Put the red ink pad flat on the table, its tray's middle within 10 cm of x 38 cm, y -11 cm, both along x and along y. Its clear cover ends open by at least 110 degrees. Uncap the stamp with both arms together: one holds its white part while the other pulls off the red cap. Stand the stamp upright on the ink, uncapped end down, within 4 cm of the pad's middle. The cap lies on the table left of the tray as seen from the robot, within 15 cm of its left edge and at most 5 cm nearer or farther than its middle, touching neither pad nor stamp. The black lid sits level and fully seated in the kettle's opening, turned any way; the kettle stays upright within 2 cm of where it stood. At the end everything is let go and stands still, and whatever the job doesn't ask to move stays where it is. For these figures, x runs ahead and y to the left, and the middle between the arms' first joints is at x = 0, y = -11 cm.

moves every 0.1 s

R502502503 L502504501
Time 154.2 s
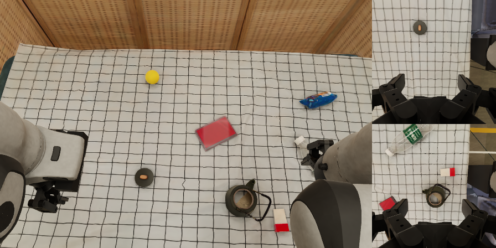C568 R562643272502600500497500400085e557558154 L438641276499600500495500400085e432558158

R505505506500498500500 L504508502
R511511514500496500500 L509518505500501500460
R517518520499494500500 L515529507500502500460
R526529531498491500500 L523545510499503500460
R534538539497489500500 L529558512498503500470
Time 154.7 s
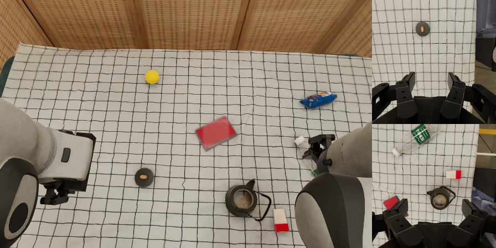C568 R565646278501600504503504400085e558556159 L440646279499600503492503400048e432557161

R541545548496486500500 L534569515497503500485
R545549554495485499500 L538577516496503499495
R548551558495484499500 L539581517496503499500
R549552560495484498500 L538583517496503499500
R546549556496485498500 L536581516496503499500
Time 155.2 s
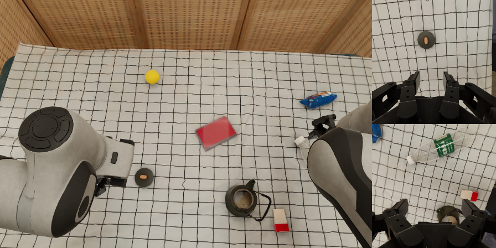C568 R580661295499600503522503402085e562550185 L452670285499600503486503401038e434551181

R542545552496486498500 L533579514496503499500
R534537544497488499500 L529571511497502499500
R527530537497490500500 L525563510497502499500
R518521527498493501500 L519548509
R512515519499496501500 L515537508
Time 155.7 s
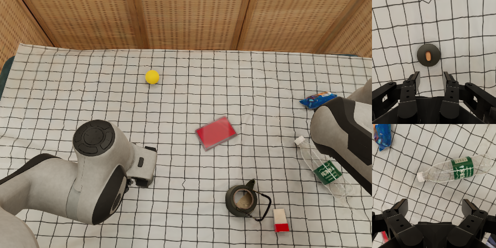C568 R590672308501600500535500406085e564551207 L460693288500600501482501402038e438550205

R507509512 L510524507
R504506506 L507515505
R503505504 L505509504
R502505503 L504506502
R502505503 L504506502
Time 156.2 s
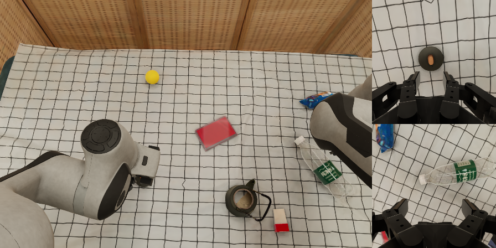C568 R591673310501600500535500407085e564552210 L461696289500600501482501402038e439551211

R502505503 L504506501
R503505502 L503506501
R502505502 L502505501
R501504502 L500503501
R500502502
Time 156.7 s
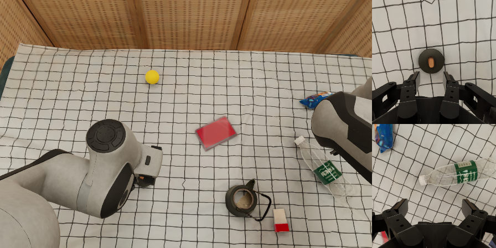C568 R592675310500600500536500407085e564552211 L463698290500600500482500402038e440552214

hold
R499498500 L499497500
R498498500 L499497499
R498498499 L499498499
R498499499 L499498499
R499499498 L499498499
R499499498 L499498499
R499499498 L499498499
R500499498 L499498499
R500499498 L499501499
R500499498 L500504499500498500500
R500499498 L502512499500495500500
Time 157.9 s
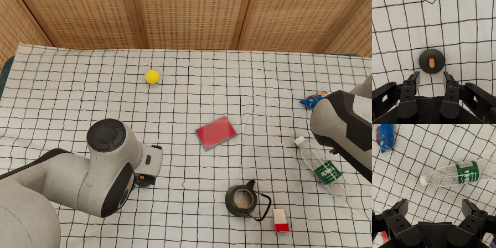C568 R592675311500600500536500407085e564552212 L463698290500600500483500401038e440552215

R500499498 L505520499500493500500
R499499498 L505520499500494500500
R499499498 L505525497499495500500
R499499498 L505526497499496500500
R499499498 L505525498499496500500
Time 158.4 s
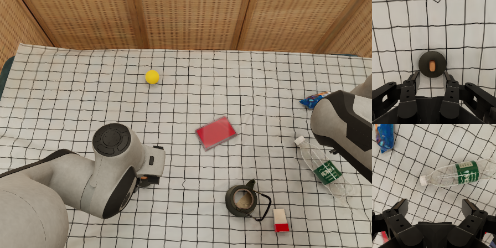C568 R592675311500600500536500407085e564552212 L464703290499600501490501400038e440553219

R499499498 L504521499499497499500
R499499498 L503519500
R499499498 L502517501
R499499498 L502517502
R499499498 L502514502
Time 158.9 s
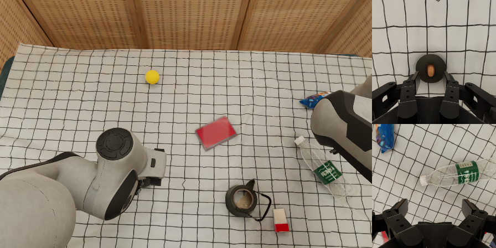C568 R592675311500600500536500407085e564552212 L464707289500600500492500400038e441555223

R499499498 L502514502
L502513502
L502512503
L502512503
L502510503
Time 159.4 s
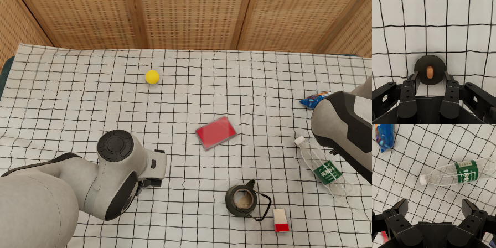C568 R592674310500600500536500407085e564552211 L464709289500600500492500400038e441556225

L502509503
L502508503
L502508503
L502507503
L501506502
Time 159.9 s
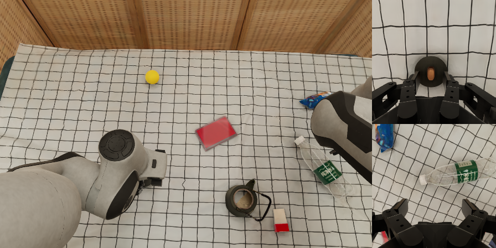C568 R592674310500600500536500407085e564552211 L465710289500600500492500400038e442556227

L501504501500499500462
L500501501500499500462
L500499500500499500463
L499497500500500500479
L499498498500500501487
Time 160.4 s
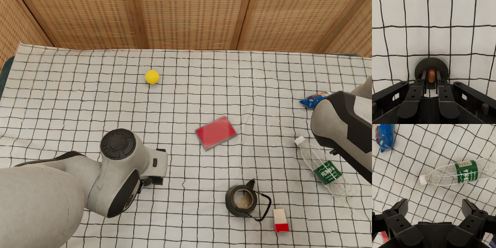C568 R592674310500600500536500407085e564552211 L465712290500600500493500400013e442557229

L499498498500500501487
L499498498500500500487
L499498498
L499498498
L499498498
L499498498
L499498498
L499498498
L499498498
L499498498
L499498498
L499498498
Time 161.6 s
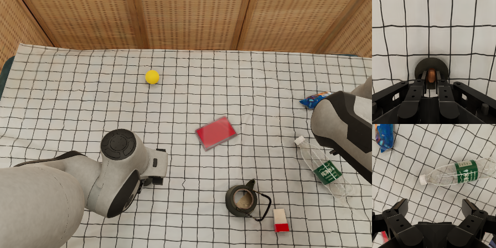C568 R592674310500600500536500407085e564552211 L465712290500600500494500400013e442557228

L499498498
L499498499
L500498499
hold
hold
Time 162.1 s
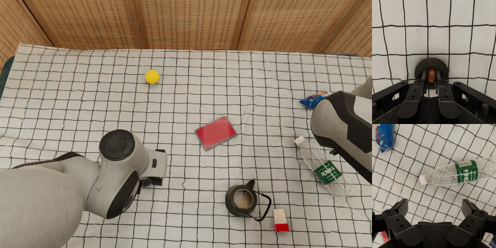C568 R592674310500600500536500407085e564552211 L465711290500600500493500400013e442557228

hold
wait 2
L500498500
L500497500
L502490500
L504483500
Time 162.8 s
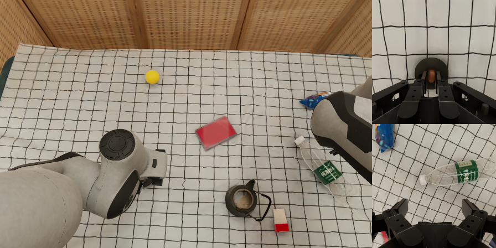C568 R592674310500600500536500407085e564552211 L465710289500600500493500400013e442556226

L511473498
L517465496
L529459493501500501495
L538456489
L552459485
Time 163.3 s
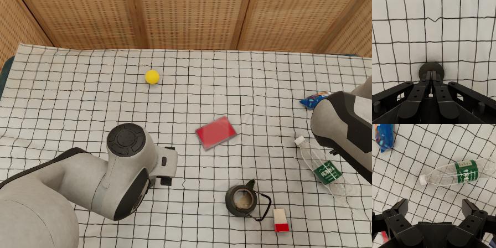C568 R592674310500600500536500407085e564552211 L471699288500600499491499400001e442553216

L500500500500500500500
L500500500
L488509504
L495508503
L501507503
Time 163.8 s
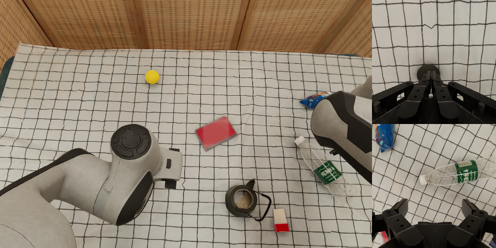C568 R592674310500600500536500407085e564552211 L474695286499600499491499400001e442551210

L503506504
L503506504
L501507504
L500507505
L495508506500500499537
L492509507500500499537
L486510509501499499536
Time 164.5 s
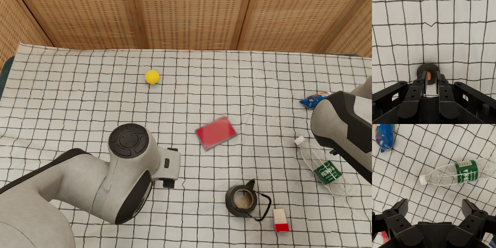C568 R592674310500600500536500407085e564552211 L473695286499600499491499400021e441551211

L482511510501499499524
L480512511501499499511
L479512510
L483511509
L486510508501499500500
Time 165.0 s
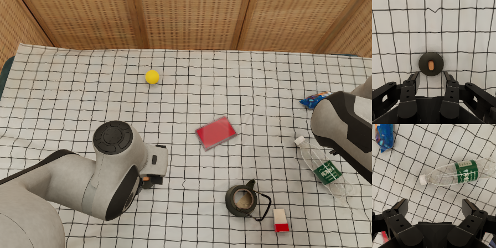C568 R592674310500600500536500407085e564552211 L466697288500600499492499400038e440552213

L492509507
L495507506
L497506505
L498506505
L498506505
L498506505
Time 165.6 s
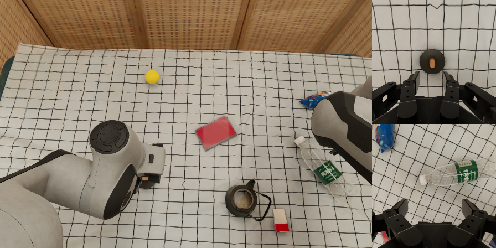C568 R592674310500600500536500407085e564552211 L464698289500600499493499400038e440552213

L498506504
L498505503
L499502502
L499500502
L500498502
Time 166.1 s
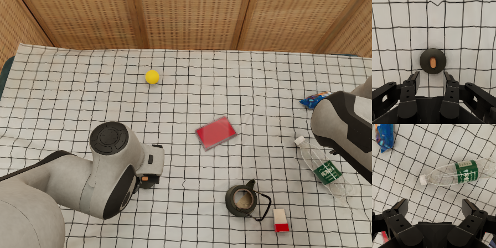C568 R592674310500600500536500407085e564552211 L464700289500600500493500400038e440552215

L501498502
L501498502
L501498502
L501498502
L501498501
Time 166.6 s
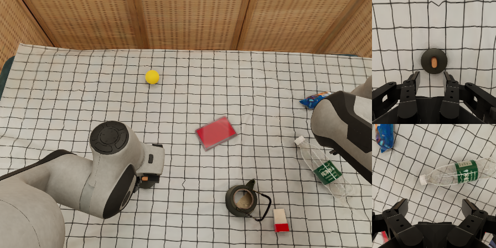C568 R592674310500600500536500407085e564552211 L464699290500600500492500400038e440552216

hold
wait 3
L501503498499499500500
L502505497499498500500
L505513496499496500500
L507520494499495500500
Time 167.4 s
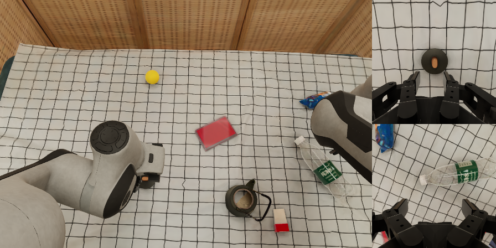C568 R592674310500600500536500407085e564552211 L464700290500600500495500400038e440553216

L507520495499496500500
L509522496
L509521497
L510519498500498499500
L509516499
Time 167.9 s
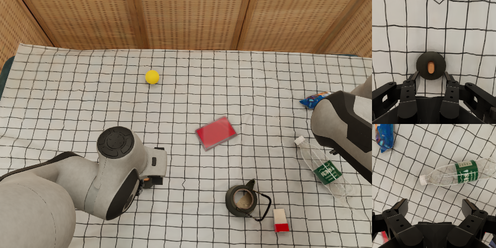C568 R592674310500600500536500407085e564552211 L465706288499600499498499400038e441554221

L508514500
L507513501
L506512502
L506511502
L505511502
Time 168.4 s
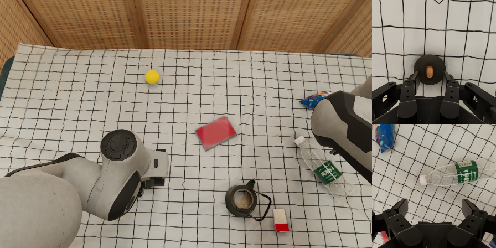C568 R592674310500600500536500407085e564552211 L466709288500600498499498400038e442556225

L505509502
L504508502
L504506502
L504505502
L504504502
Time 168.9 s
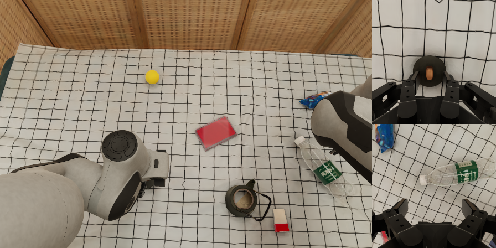C568 R592674310500600500536500407085e564552211 L466711288500600498499498400038e442556227

L504504502
L503503502501500500462
L502503501500500500462
L501502501500500500463
L500501501500500500479
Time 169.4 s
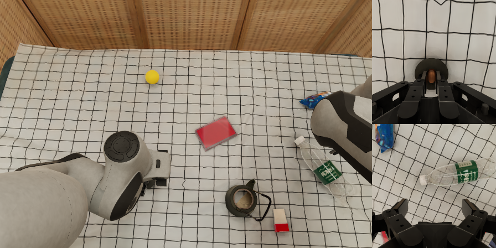C568 R592674310500600500536500407085e564552211 L467711288500600499499499400013e443557227

L499500500500500500487
L499500499500500500487
L499500499500500500487
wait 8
L500499499
L500497499
L501492499
L501486499
L507476497
L513465496
L525453492
L535444490
L549442485
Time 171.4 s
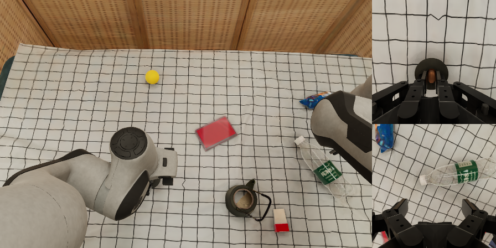C568 R592674310500600500536500407085e564552211 L471705288500600499498499400013e443554222

L558443481
L567450478
L571458476
L574466475
L575473475
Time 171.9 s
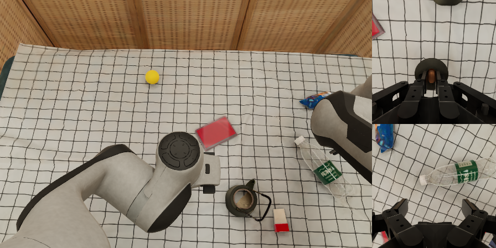C568 R592674310500600500536500407085e564552211 L498690281499600501498501400013e445551209

L573479477
L571485478
L562492482497499500490
L554498486497499500490
L540501491497499501490
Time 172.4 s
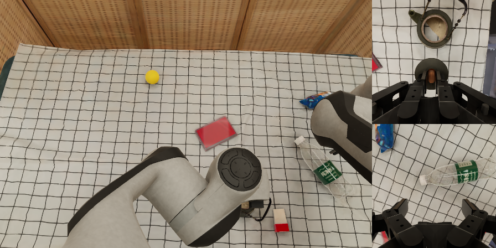C568 R592674310500600500536500407085e564552211 L521686273501600501499501400013e450552210

L530502494
L519501497
L511498498
L506496499
L503494499
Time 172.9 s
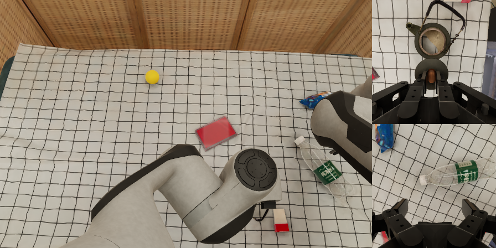C568 R592674310500600500536500407085e564552211 L527688272502600500500500400013e453554214

L503493498
L502493498
L503494498
L502496499
L500497499
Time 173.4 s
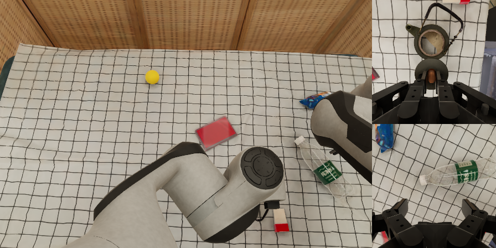C568 R592674310500600500536500407085e564552211 L528686272500600499499499400013e453554214

hold
L498500500
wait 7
L502500500
L505501500
L514503500
L522505500
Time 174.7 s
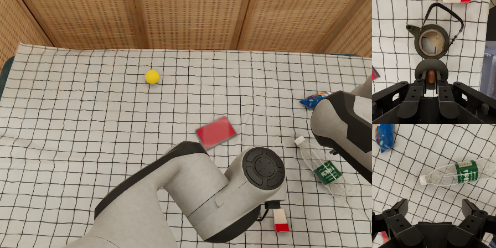C568 R592674310500600500536500407085e564552211 L528686272499600500499500400013e453554215

L533508501
L540512502
L540518502499501499490
L536522502
L526525502
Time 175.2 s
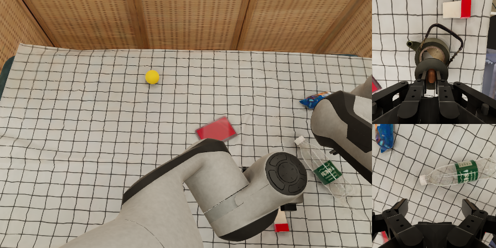C568 R592674310500600500536500407085e564552211 L537688272500600501499501400013e457557219

L519527503
L513524504
L511521504
L510515503
L510510503
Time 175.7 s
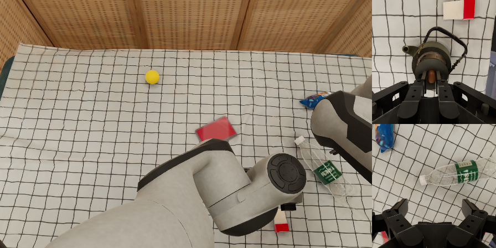C568 R592674310500600500536500407085e564552211 L539695272499600499499499400013e460560225

L510507503
L510507503
L510509503
L509510502
L507511502
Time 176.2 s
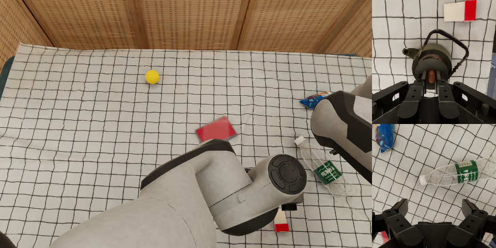C568 R592674310500600500536500407085e564552211 L540696272499600500499500400013e461561226

L506512502
L506512502
L506512502
L506511502
L506511501
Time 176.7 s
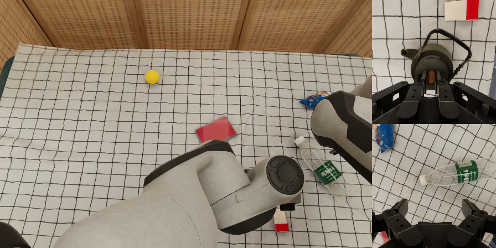C568 R592674310500600500536500407085e564552211 L540698272499600500499500400013e462562227

L506510501
L506510501
L505510501
L505510501
L505510501
L505510501
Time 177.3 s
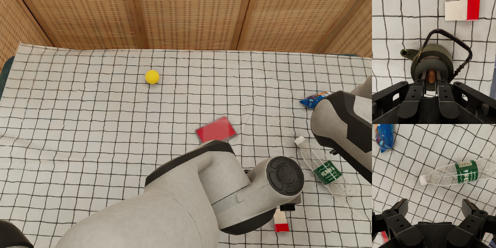C568 R592674310500600500536500407085e564552211 L540699273499600500499500400013e462562227

L505510501
L505510501
L503508501
L503503502
hold
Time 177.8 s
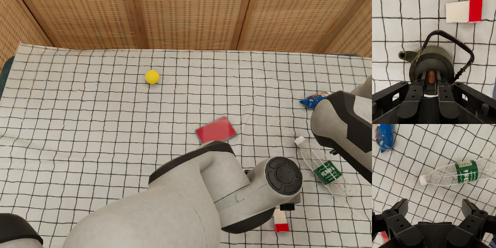C568 R592674310500600500536500407085e564552211 L541701273500600500499500400013e464563229

hold
hold
L500501499
L500501499
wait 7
L500500499500500500515
L500500499500500500515
L500499499500500500515
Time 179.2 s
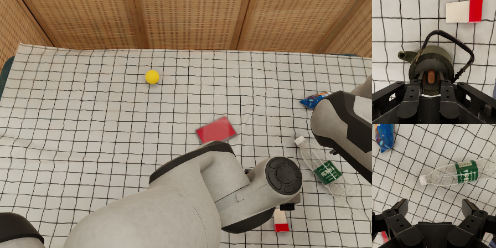C568 R592674310500600500536500407085e564552211 L542702273500600500499500400025e464563229

L500496500500500500507
R496501501 L498488500
R492503502 L496481500
R481506506499499499500 L488472501
R472509508498498499500 L479463501
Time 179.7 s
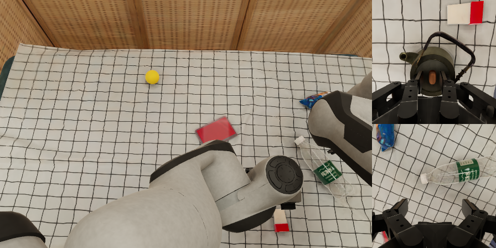C568 R590674311500600500536500407085e564552211 L542701273501600500499500400028e464564229

R457515513497498499500 L462454502
R448520517496497498500 L448448502
R438526521495497498500 L429450501
R433529525494497497500 L416454499500501501500
R431531528494497497500 L407462497
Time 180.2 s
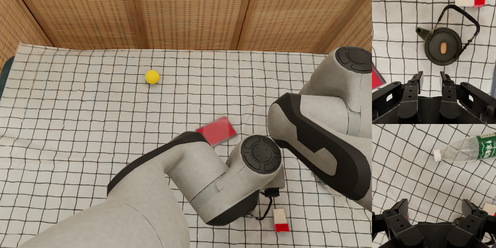C568 R568680315502600496539495408085e560554218 L527690279501600499500499400028e455557220

R431533530494497497500 L403469496
R432534530494497497500 L403474496501500501500
R433535530494497497500 L404477495
R435537530494497498500 L406480494
R436539530494497498500 L408481494
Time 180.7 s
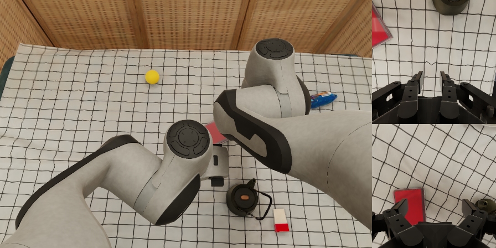C568 R544689322505599490542488410085e553560230 L499685284500600500501500400028e445551208

R443539528494497498500 L409483493500500500500
R450539526495497498500 L411484493
R461535522496497498500 L413485492
R470530519497498498500 L415486492
R481522514 L419487492500500499500
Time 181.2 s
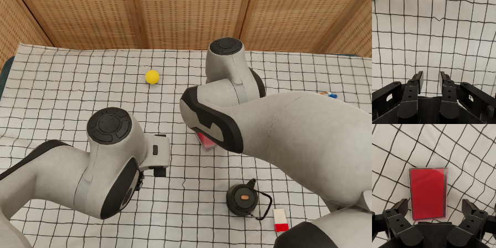C568 R525701328508598484545482412085e546570244 L465683289500600499502499400028e437549199

R489515511 L423488491
R494509508 L435489490
R497505506 L445489489
R498504505 L461490487
R498504505 L473490486
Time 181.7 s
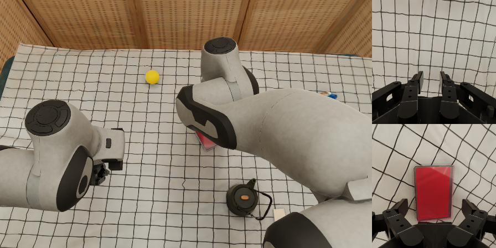C568 R523703330508598483545481412085e545573246 L443682291500600499504499400028e434549198

R498505504 L485490484
R498505503 L492490484
R498504502 L496490483
R499502501 L496490483
L496490483
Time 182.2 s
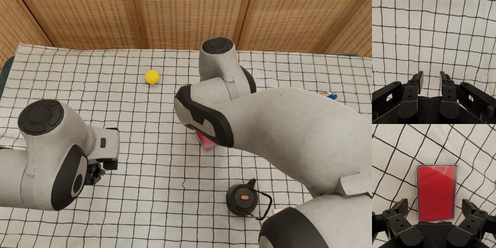C568 R522705331508598483545481413085e544574248 L441682291499600499504499400028e434549197

R501498500 L496490483
R502498500 L497490486
R502498499 L498489491
R501498499 L500489497503500499500
R500498498 L502490502503500499500
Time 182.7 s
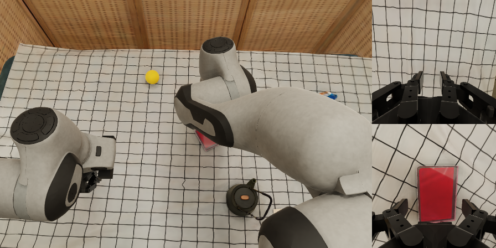C568 R523705331509598483545481413085e544574248 L439681287499600498502498400028e433549192

R500498498 L503493504
R500498498 L503497504
R500498498 L502501503
R501498499 L502503502
R501498499 L501503502
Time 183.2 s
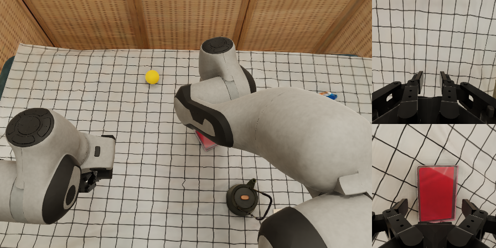C568 R522705331509598483545481413085e544574248 L440679287500600500501500400028e433549190

R501498499 L501503502
R500498499 L501503502
R500498498 L500503502
R500498498 L500503502
L500503502
